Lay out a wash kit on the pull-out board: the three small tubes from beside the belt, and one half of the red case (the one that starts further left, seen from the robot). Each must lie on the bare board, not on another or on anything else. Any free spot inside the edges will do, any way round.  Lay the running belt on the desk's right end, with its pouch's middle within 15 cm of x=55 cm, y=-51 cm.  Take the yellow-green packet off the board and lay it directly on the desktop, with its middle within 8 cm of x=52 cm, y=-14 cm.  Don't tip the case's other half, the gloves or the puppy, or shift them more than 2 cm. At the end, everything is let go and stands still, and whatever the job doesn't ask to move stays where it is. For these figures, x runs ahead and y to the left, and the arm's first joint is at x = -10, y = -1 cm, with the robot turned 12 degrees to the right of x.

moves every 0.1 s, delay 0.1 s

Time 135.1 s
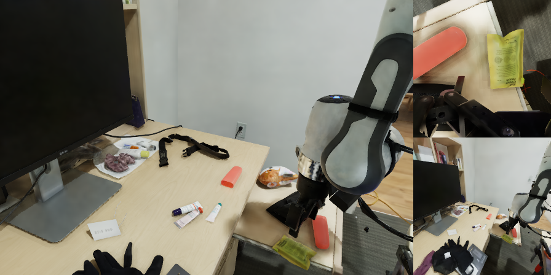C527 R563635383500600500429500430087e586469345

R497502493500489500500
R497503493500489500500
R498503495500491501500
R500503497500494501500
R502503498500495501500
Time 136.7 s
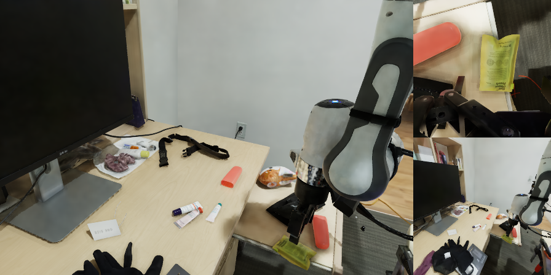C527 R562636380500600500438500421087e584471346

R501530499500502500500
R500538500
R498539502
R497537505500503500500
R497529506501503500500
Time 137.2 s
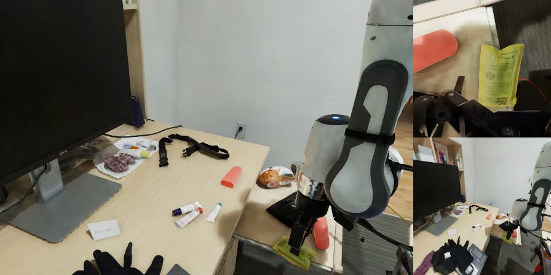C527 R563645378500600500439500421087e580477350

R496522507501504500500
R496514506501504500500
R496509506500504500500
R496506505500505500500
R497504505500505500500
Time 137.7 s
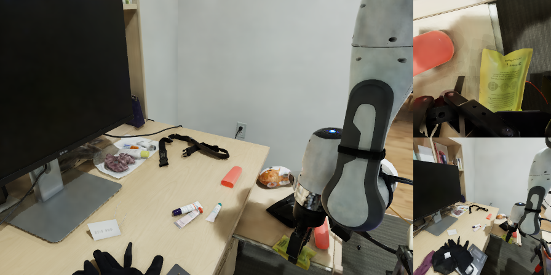C527 R563651379500600500440500420087e576484353

R497504504500505500500
R497504504500505500500
R497504504500505500500
R497504504500504500500
R497504504500504500460
R497503503500504500460
R497502501500503500460
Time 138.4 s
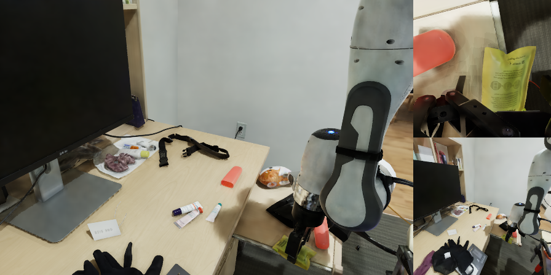C527 R563652380500600501438500422074e576485354

R497501500500501500460
R498500499500500500460
R499500499500500500460
R500500499500500500460
R500500500500500500460
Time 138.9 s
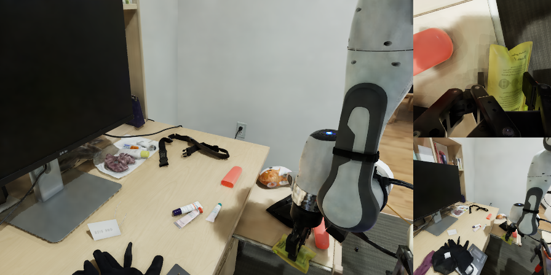C527 R562653380500600501437500423046e576485354

R500500500500500500460
R500500500
R500500500
R500500500
hold
R500492500
R500485500
R500467500
R501450499
R504438497
R507432495
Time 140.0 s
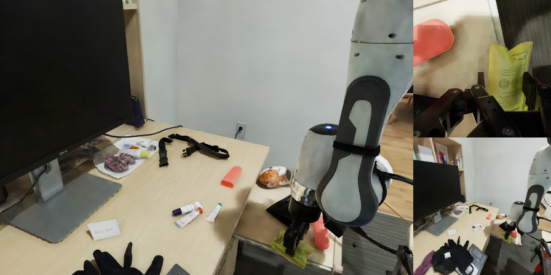C527 R560648381499600502437500423046e577481352

R510446493
R511462492
R511478491498498498490
R510488491498497498490
R509492493498497499490
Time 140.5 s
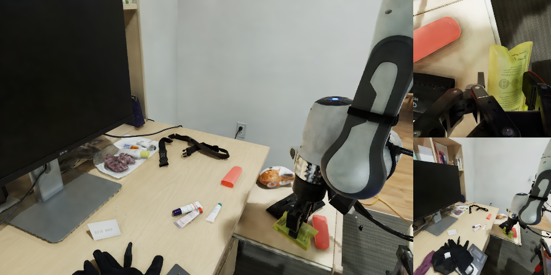C527 R560635382499600502435500424046e584469344

R509492494499497499490
R508492497
R506493498
R502494499
R500497499
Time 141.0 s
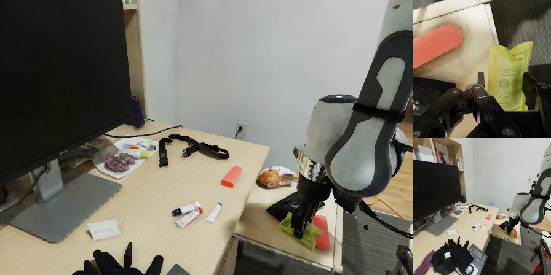C527 R563633380500600500436500423046e586468343

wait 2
R499502501
R499502501
R499502501
R499502501
R499502501
R499502501
R499502501
R499502501
R499502501
R499502501
R500502501
R499502501
R499502501
R495490502500503500490
R492477502500505500490
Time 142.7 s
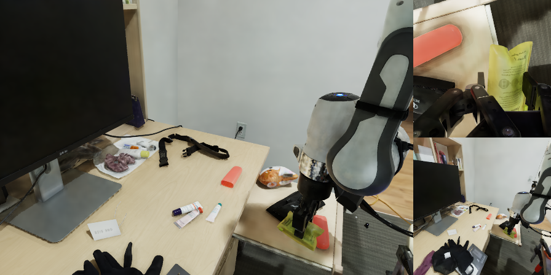C527 R562632380500600501437500422046e587466341

R481463502500508500490
R473451502500511500490
R465453501500512499490
R460460499500512499490
R458470498500512499490
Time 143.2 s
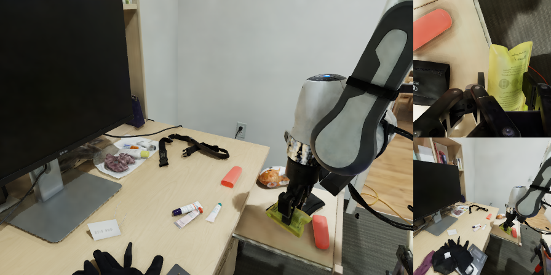C527 R551621382499600501429500430046e588461336

R470481496500510499490
R468489497500510499490
R464493497499511499490
R457495499499513499490
R466497499499510500490
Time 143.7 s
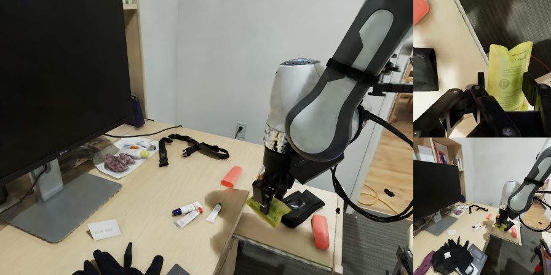C527 R537616382500600502421501439046e584460331

R463500500499510500490
R462503501498512500490
R456503502498513499490
R465503501498510499490
R463503501499511499490
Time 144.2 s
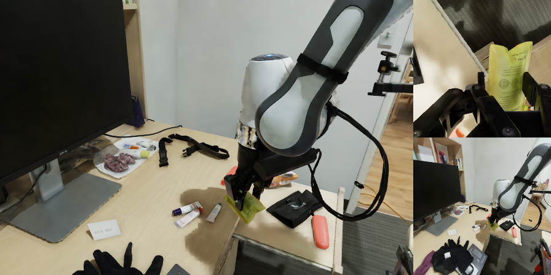C527 R525615382499600502415500447046e579462331

R461503501499512500490
R455503501499513500490
R464503500498510500490
R462503500498511499490
R460503501498512499490
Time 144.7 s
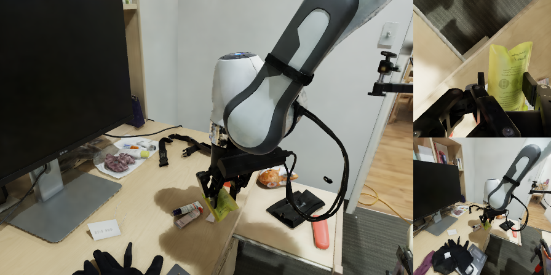C527 R509616383499600502409500459046e571466332

R454503502498513499490
R463503500498510500490
R461504500498510500490
R459504500499511499490
R453503501499512499490
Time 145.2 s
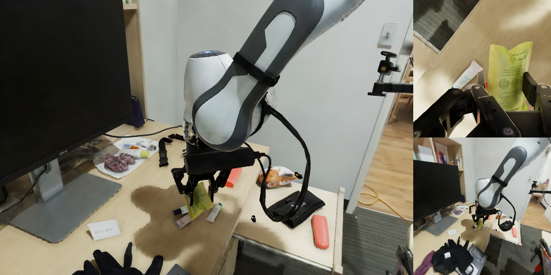C527 R497616384499600502405500470046e565470333

R462503499498509499490
R460504499498509500490
R458505500498509500490
R453505501498510500490
R462504499498508499490
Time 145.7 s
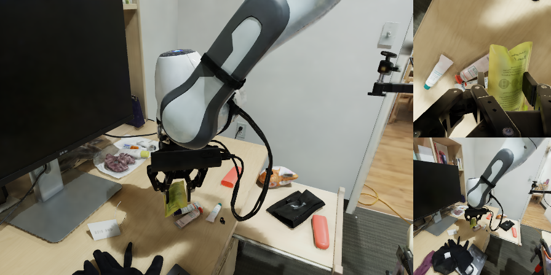C527 R481616385500600502402500481046e558477333

R461513499498507499490
R461520499498507499490
R462524499498506500490
R469529499498505500490
R477530498498503500490
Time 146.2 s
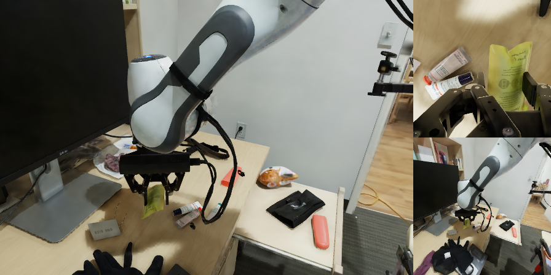C527 R469621385500600502401500488046e551485335

R483528498
R487522498
R489517497
R491514497
R492512496
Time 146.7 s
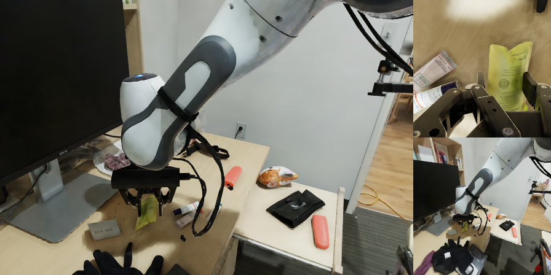C527 R467630386501600501401501489046e547493336

R493511496
R493509496
R493507496
R493507496
R493507495
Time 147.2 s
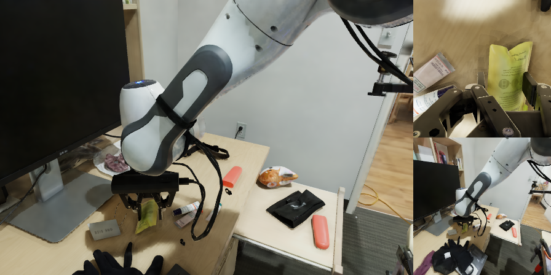C527 R467632386501600501401501489046e546495337

R493508495
R493508495
R494508495
R494509495
R494509494
R494509494500501501520
R495508495500500501520
R497506495500500501520
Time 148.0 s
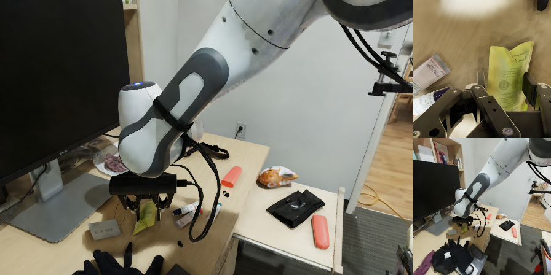C527 R466633385501600501401501490049e545496336

R498504497500500501514
R498500500
R498498500
R499498500
R499498500
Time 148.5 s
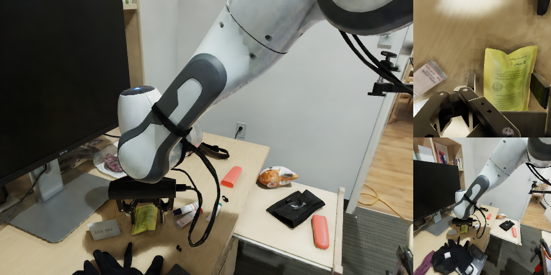C527 R465635385500600501401500490066e545497336

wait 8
R502484500
R502469500
R516452503499505499472
R532440504499509499472
R549450505498513498474
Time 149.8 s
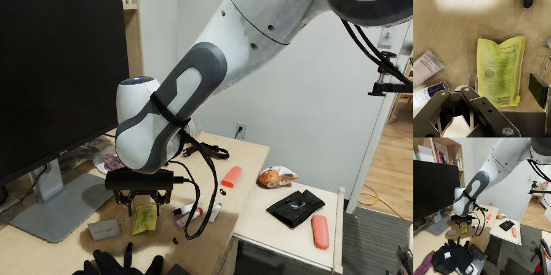C527 R464628387498600502400498492058e546494335

R560464503498516497485
R565479502498517497495
R551489497498513497500
R547494497498514499500
R546495498499515500500
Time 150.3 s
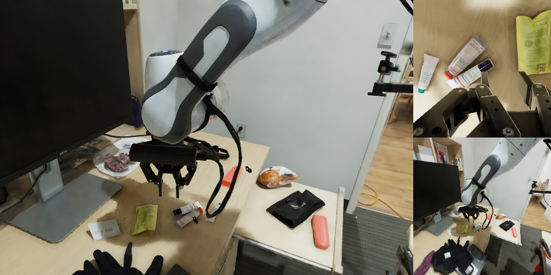C527 R480618392500600501400500508038e554481334

R551496501499517500500
R542495500499513500500
R542495500499513500500
R539495500500513501500
R539496499500513501500
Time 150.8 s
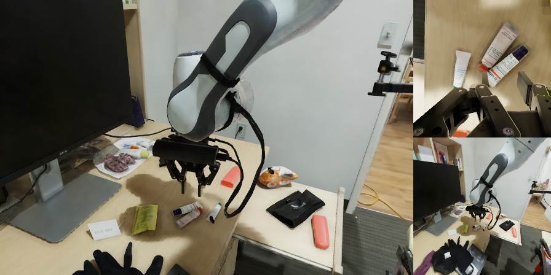C527 R494618395501600501403501525038e558477334

R536496498500511500500
R529495497499509500500
R523496496499507500500
R519498495499506501500
R517499495500505501500
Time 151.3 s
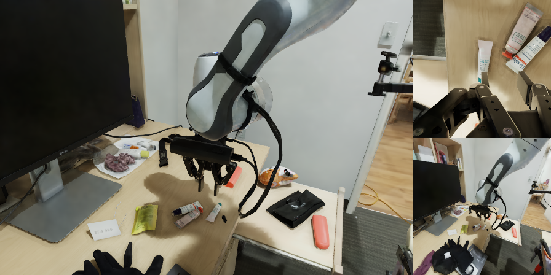C527 R504619398501600501406501535038e561474334

R516500495500505501500
R515499495500505500500
R514499495499505500500
R514498496499504500500
R512498496499504501500
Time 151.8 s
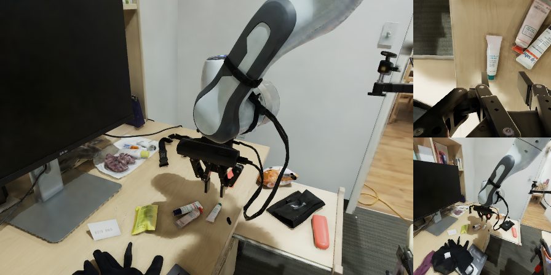C527 R508620398501600501408501539038e562474335

R510497495
R507497494
R505496493
R504496493
R504495493
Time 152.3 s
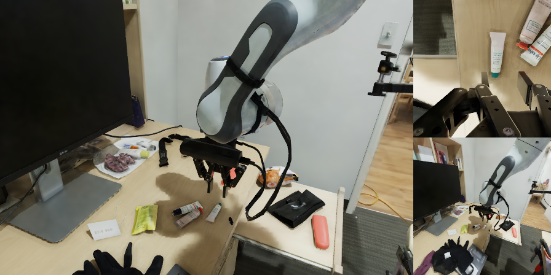C527 R510621399501600501409501541038e563473335

R504496494
R503496495
R501498497
hold
hold
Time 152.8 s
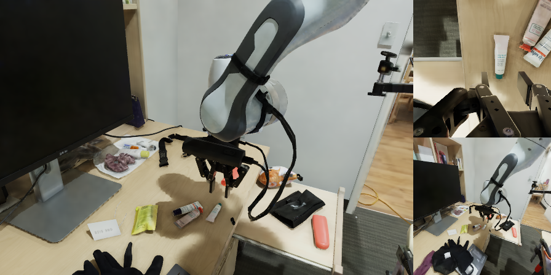C527 R511619397500600500409500542038e564472334

hold
R500501502
R500501502
R500501502
R500501502
R500501502
R500501502
R500501502
R500501502
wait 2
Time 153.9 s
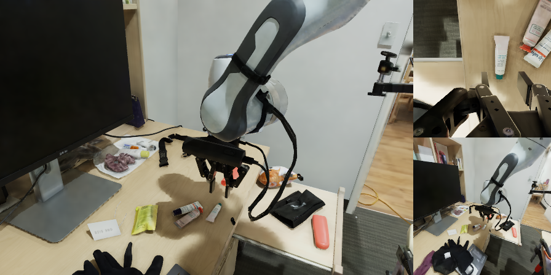C527 R511619397500600500409500542038e564472334

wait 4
R499504501
R499507500
R499509500
R498511500
R497512500
R497511500
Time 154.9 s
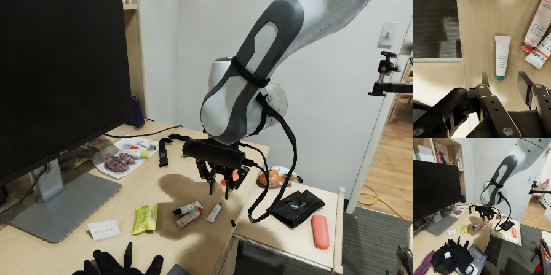C527 R511621397500600500409500542038e564473335

R497512499501501500500
R496512499
R496511499
R496511498
R496511499
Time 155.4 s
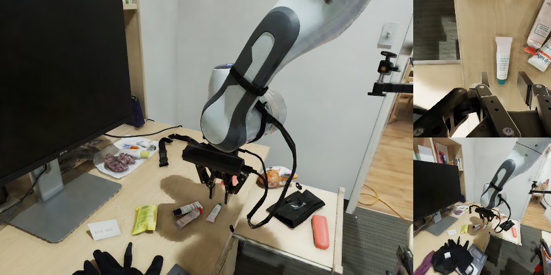C527 R511625397500600501410500543038e562475336

R496510499
R496510499
R496511499500501499500
R496510499
R496511499
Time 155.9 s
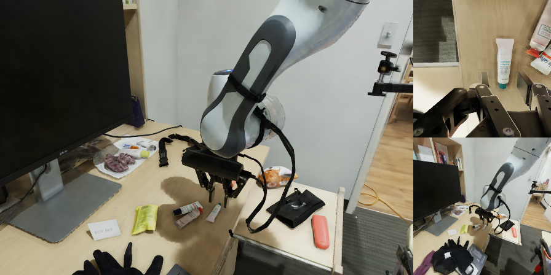C527 R511628397500600500410500543038e561477337

R497512499
R497511500
R498511500
R497511500
R497510500
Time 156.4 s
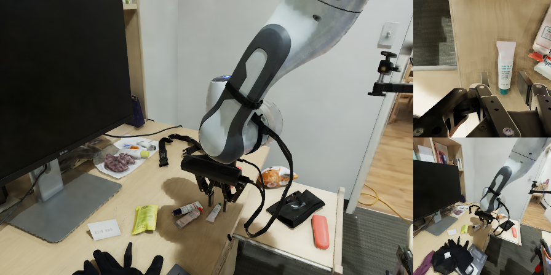C527 R511631396501600500410501544038e560479339

R497510500
R497510500
R498511499
R498511499
R497511499
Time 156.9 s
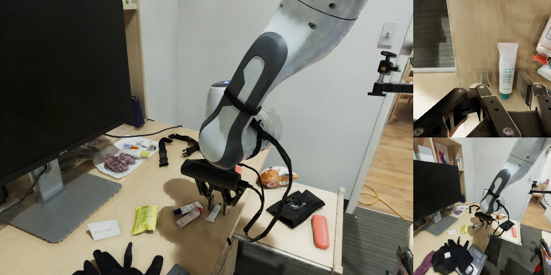C527 R511634397501600500410501544038e559481340

R497511500
R497510500
R497512499
R500500500
hold
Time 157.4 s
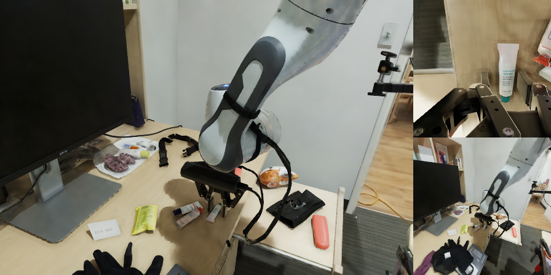C527 R510635397501600500410500544038e558482340

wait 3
R500499500
R500499500500500500462
R499499499500500500462
R500499499500500500464
R501500498499500500474
R501500498499500500484
